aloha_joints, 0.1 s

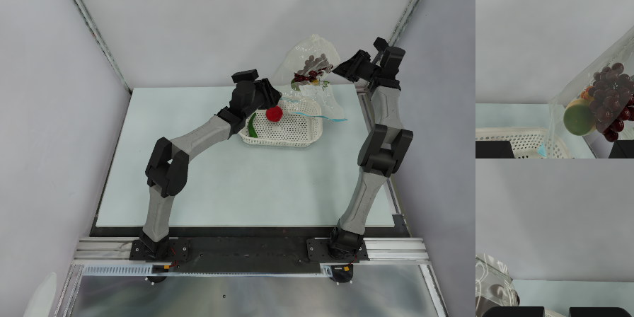R joints -17 129 119 -6 -55 30, 593 -329 265, 76 63 -16, 37 -63 -68, 0. L joints -39 121 100 12 -1 -34, 488 -112 248, 79 -60 -14, -45 -71 54, 26. Camera -177 1 955, 50 3 -87, 0 -100 -3
[-0.675, 2.111, 1.752, 0.217, -0.019, -0.585, 0.36, -0.296, 2.250, 2.078, -0.110, -0.968, 0.529, 0.00]

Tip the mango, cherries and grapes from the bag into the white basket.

[-0.631, 2.101, 1.916, -0.056, 0.039, -0.730, 0.00, -0.289, 2.296, 2.139, -0.244, -1.017, 0.540, 0.00]
